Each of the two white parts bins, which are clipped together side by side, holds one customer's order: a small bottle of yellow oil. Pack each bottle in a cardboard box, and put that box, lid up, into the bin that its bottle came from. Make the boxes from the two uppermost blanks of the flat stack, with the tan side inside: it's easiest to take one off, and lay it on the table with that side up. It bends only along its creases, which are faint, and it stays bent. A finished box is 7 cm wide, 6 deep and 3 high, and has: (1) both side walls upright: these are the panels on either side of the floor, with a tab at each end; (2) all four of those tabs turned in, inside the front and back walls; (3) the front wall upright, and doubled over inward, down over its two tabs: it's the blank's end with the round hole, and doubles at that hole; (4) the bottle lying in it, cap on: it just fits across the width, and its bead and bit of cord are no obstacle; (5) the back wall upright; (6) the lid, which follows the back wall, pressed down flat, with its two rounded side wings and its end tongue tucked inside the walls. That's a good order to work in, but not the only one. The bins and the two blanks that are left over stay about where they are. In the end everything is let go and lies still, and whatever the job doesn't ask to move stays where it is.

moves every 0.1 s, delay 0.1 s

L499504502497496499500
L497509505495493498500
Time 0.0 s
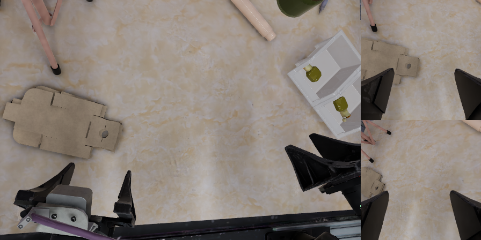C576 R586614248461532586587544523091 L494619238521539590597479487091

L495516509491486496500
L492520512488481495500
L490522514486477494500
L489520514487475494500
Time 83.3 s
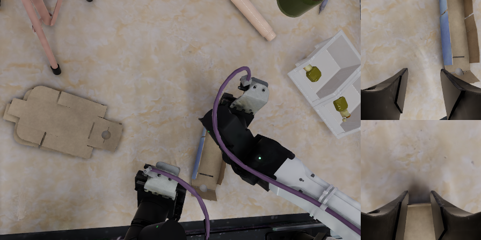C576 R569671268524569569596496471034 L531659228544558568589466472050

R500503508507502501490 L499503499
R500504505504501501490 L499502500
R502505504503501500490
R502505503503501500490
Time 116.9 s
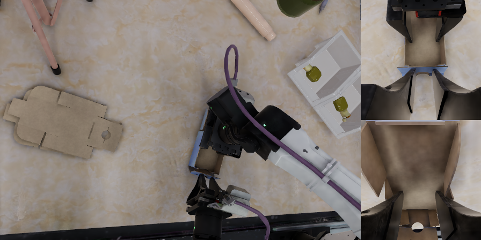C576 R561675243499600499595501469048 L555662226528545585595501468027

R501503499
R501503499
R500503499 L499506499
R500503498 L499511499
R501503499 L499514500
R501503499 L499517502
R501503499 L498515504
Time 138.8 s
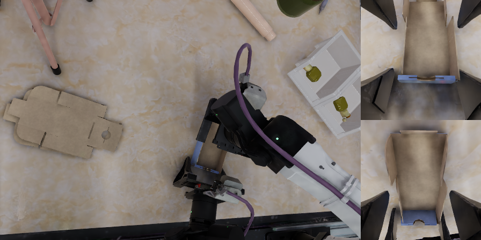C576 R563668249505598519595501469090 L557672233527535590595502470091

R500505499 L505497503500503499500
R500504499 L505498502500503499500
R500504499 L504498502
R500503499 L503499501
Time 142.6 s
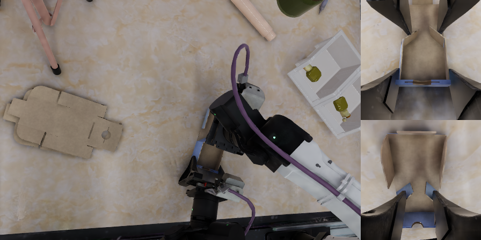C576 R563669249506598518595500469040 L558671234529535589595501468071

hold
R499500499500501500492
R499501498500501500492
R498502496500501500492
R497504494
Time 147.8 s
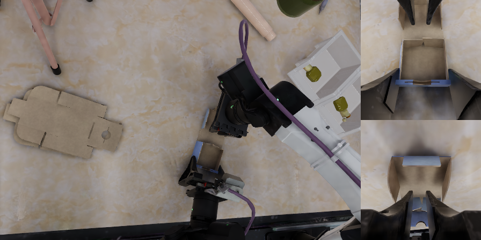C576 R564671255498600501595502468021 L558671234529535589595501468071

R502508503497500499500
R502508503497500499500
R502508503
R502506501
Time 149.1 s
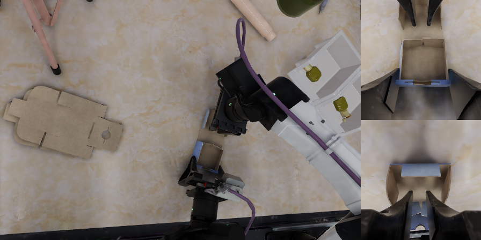C576 R564673256499600498595500468022 L558671234529535589595501468071

R502501500500500500517
R502501500500500500511
R503501500500500500517
R503501500500500500511
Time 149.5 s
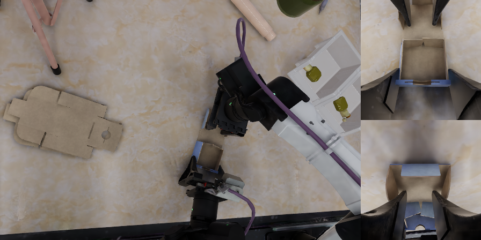C576 R564673256499600498595500468040 L558671234529535589595501468071

R503501500500500500507
R502501499
R502501499
R502501499
R502501499
R502502499
hold
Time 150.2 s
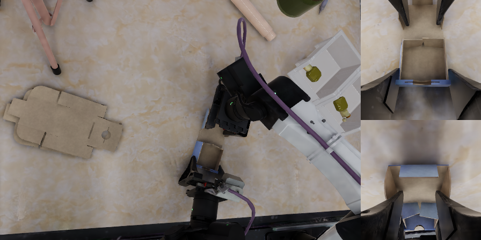C576 R565673256499600498595500468048 L558671234529535589595501468071

hold
R499498501
R499498501
R499498501
R499498501
R499498501
R499498501
R499498500
R499498500
R499498500
R499498501
R499498500
R499498500
R499498500
R499498500
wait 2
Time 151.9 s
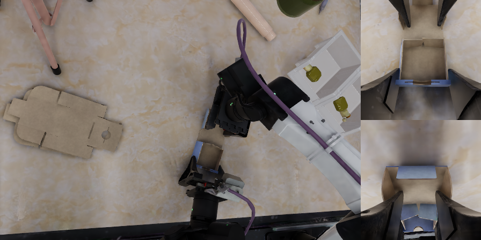C576 R565674256499600498595500468048 L558671234529535589595501468071

hold
hold
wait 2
R501500500500500500482
R501500500500500500482
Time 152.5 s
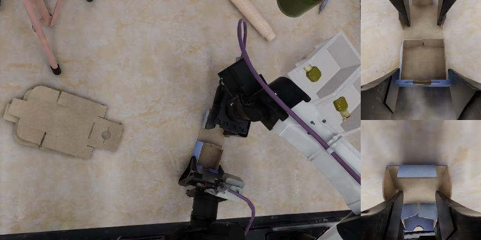C576 R565673256499600498595500468046 L558671234529535589595501468071

R500500500500500500487
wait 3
R500495501
R500490501
R500479502
R499468502
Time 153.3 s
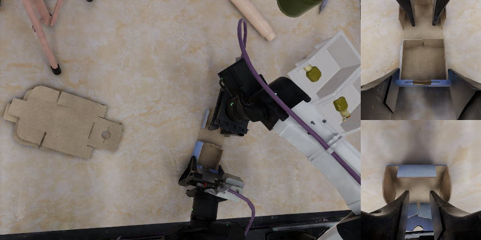C576 R565673256499600498595500468031 L558671234529535589595501468071

R500467507
R502472509
R507485515496500500505
R512496521492500500505
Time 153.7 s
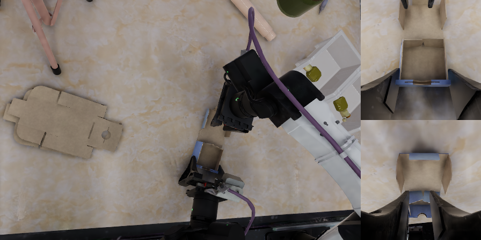C576 R564664258497600500595503468032 L558671234529535589595501468071

R515506525484500502520
R516519520477499502516
R514522506476498502511
R510523492479497501500
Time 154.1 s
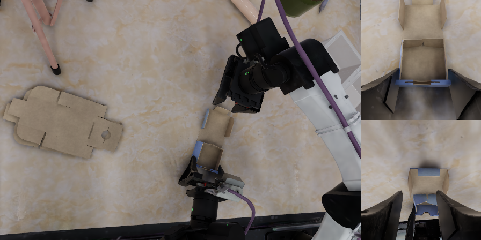C576 R566662271494600496594505466051 L558671234529535589595501468071

R506519483483497501500
R502516486488497501500
R501515492491498501500
R501518494492499500500
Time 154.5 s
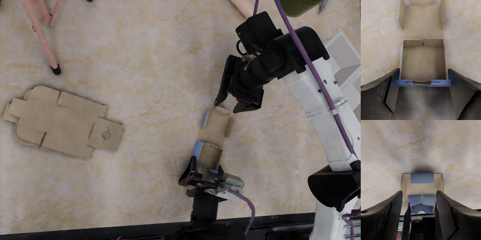C576 R568665270493599485595502467051 L558671234529535589595501468071

R501520495493499500500
R502521495494500500500
R502523495494500500500
R502524495494500500500
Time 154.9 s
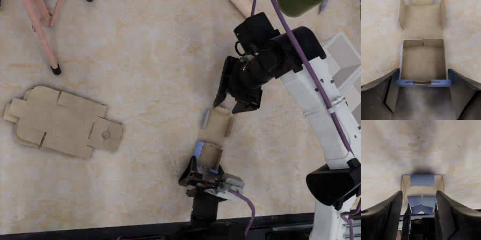C576 R568667269493598483595501468051 L558671234529535589595501468071

R501519497495500500500
R500516498496500501500
R501515497496500501500
R501515497495500500500
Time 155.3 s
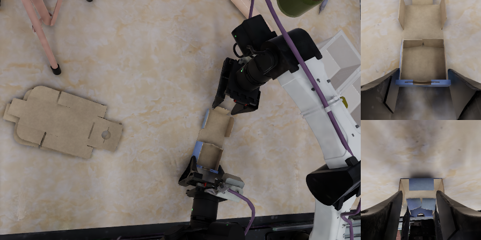C576 R568669269493598482595501468051 L558671234529535589595501468071

R501514497495500500500
R501511498496500500500
R502509498497500500500
R501503500
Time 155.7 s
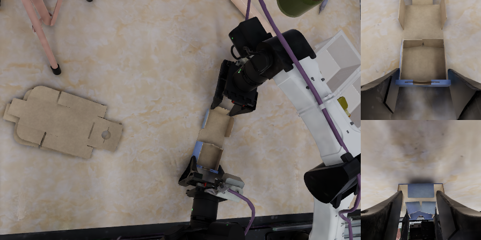C576 R568672268494598479595499468051 L558671234529535589595501468071

hold
hold
hold
hold
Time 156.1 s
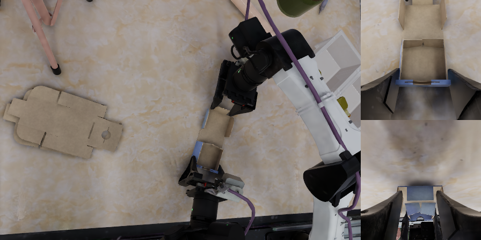C576 R568672268493598479595500468051 L558671234529535589595501468071

hold
hold
hold
hold
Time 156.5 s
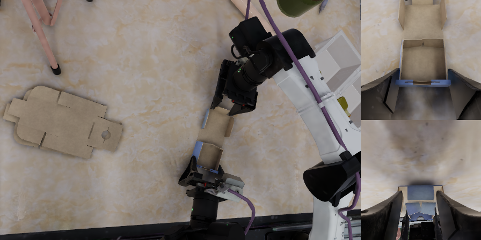C576 R568672268493598479595500468051 L558671234529535589595501468071

hold
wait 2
R500500500500500500491
R500500500500500500491
R500500500500500500494
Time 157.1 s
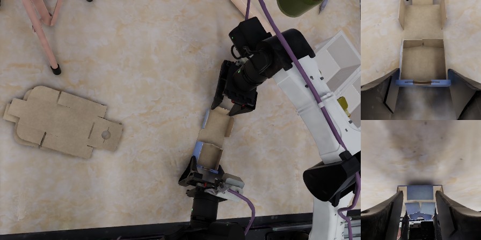C576 R568672268493597479595500468046 L558671234529535589595501468071

hold
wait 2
R500500500500500500490
R500500500500500500490
R500500500500500500493
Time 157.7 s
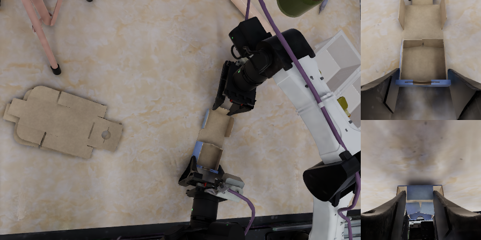C576 R569672268493597479595499468038 L558671234529535589595501469071

hold
hold
hold
R499500500500500500488
R499500500500500500488
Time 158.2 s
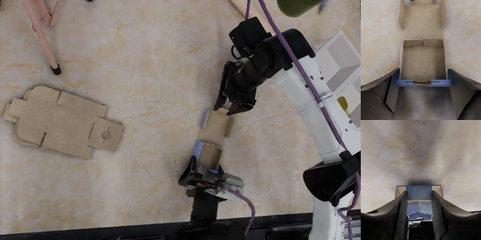C576 R569672268494597478595499468035 L558671234529535589595501469071

R499500500500500500489
R499500500500500500490
R499500500500500500490
R499500500507500498490
R499499499513500496490
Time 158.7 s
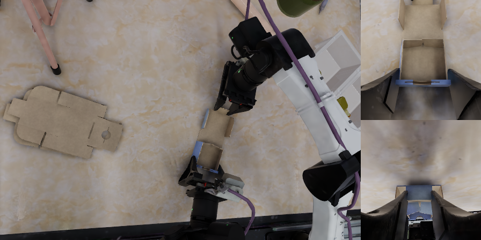C576 R569672268494597478595499468035 L558671235529535589595501469071

R500498499521500494490
R499498500525500491490
R498498501528500490490
R499498501528499490490
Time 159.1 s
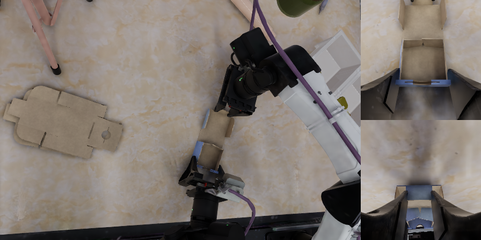C576 R569672267499600498594500467035 L558671234530535589595501468071

R499498501528499490490
R499498502528499490490
R499498502528499490490
R499498502529499489490
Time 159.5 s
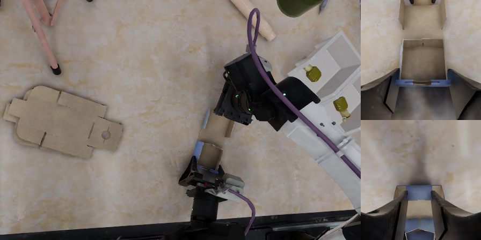C576 R569671266507598520594500467035 L558671234530535589595501468071

R500498503524499491490
R500498504519499493490
R501498504512499496514
R502499503508500497505
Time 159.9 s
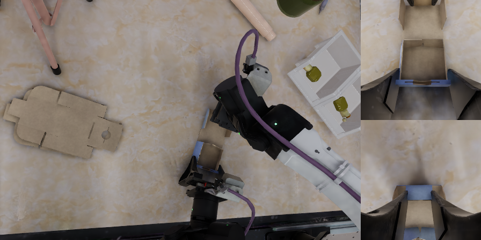C576 R568671265513591538595500468035 L558671234529535589595500468071

R502499503506500498500
R503496505506500498500
R503496505506500498500
R503495504505500498500
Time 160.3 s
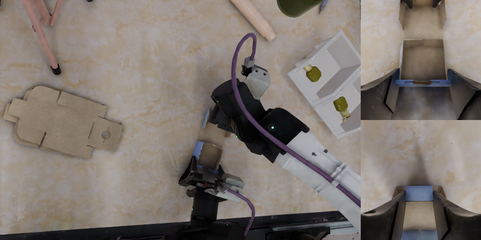C576 R568672265515590541595499468039 L558671234529535589595500468071

R501494503504500499500
R501493503503500500508
R501493502502500501508
R500495501501500501506
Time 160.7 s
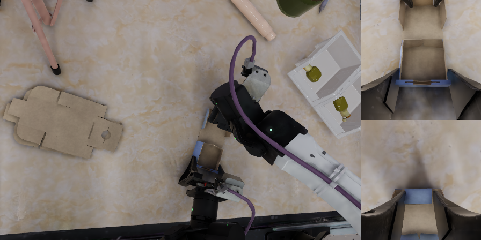C576 R569672266516589543595499468043 L558671234529535589595500468071

R500497500
hold
hold
R500502499494500502500
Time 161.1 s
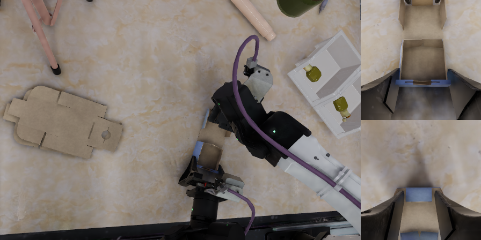C576 R569671266515588545595500468046 L558671234529535589595501468070

R500503498490500503500
R499503497483500506500
R498504498477500508500
R499511496471500509500
R500516489467499508500
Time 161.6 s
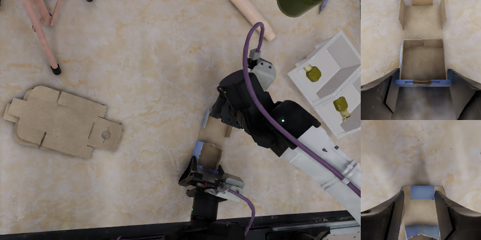C576 R567667270509593535595503468046 L558671234529535589595501468070

R500517483465498508500
R500515480464498509500
R499511480472498507500
R500509480479499505500
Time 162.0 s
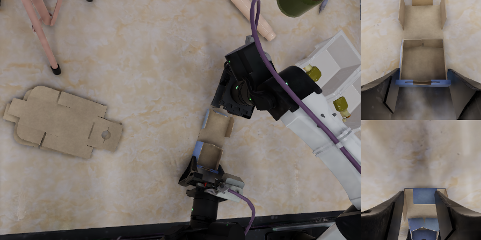C576 R567670270503599513595502468046 L558671234529535589595501468070

R500507480486499503500
R498506485490499502500
R498506490492500502500
R499506492493500501500
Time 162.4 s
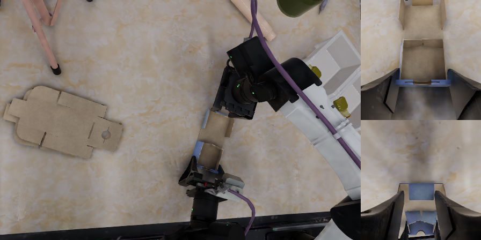C576 R568670267500600504595501468046 L558671234529535589595501468070

R499507494494500501500
R500506497496500500500
R501504498
hold
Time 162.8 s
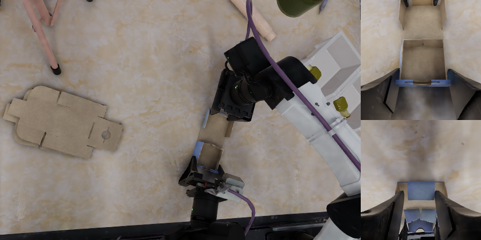C576 R567672265500600498595500469046 L558671234529535589595501468070

R501498503
R501498503
R500499502
hold
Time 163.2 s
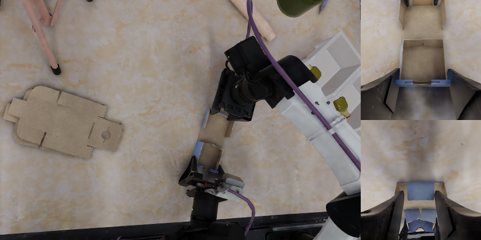C576 R567672265499600498595500469046 L558671234529535589595501468070

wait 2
R501501501
R502501501
R502501502500501500500
R503502502
R503502502500501500490
R502502502500501500490
R501502501500501500481
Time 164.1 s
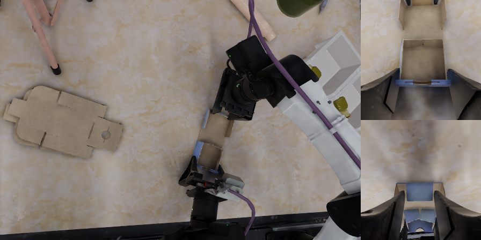C576 R568672266499600498595500468041 L558671234529535589595501468070

R501502501500500500487
R500502501500500500491
R501502501500500500491
R501502501500500500491
hold
R500501501506500498490
R500500501511500496490
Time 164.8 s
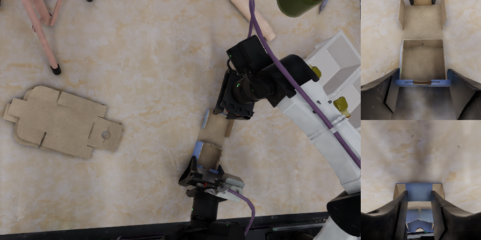C576 R568672266499600498595500468035 L558671234529535589595501468070

R501500501518501494490
R502499502524501491490
R502495503525501490490
R502491503524501490490
